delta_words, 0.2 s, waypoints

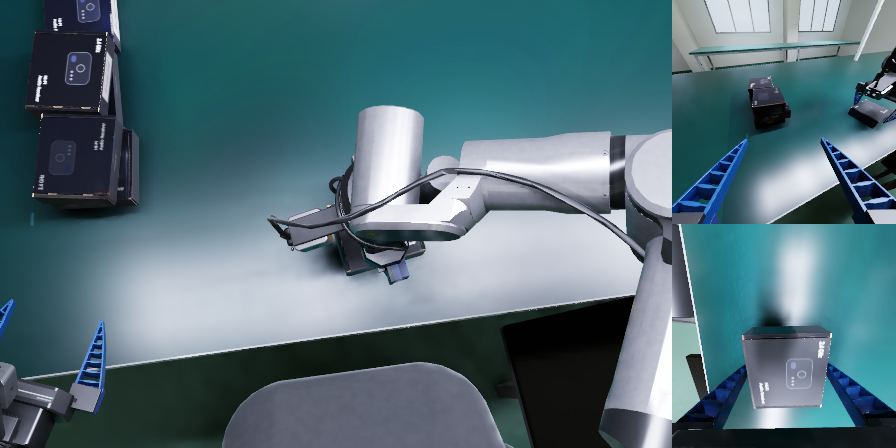R 53 1014 208, 0 100 0, -28 0 96, 100. L -317 891 77, 22 30 93, 97 -1 -22, 101. Camera 1037, 0 98 21, 100 0 0

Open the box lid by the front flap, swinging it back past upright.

R right 8 up 39 away 2 ccw 1 open 1 L right 39 away 26 tipnear 4 cw 8 tipleft 2
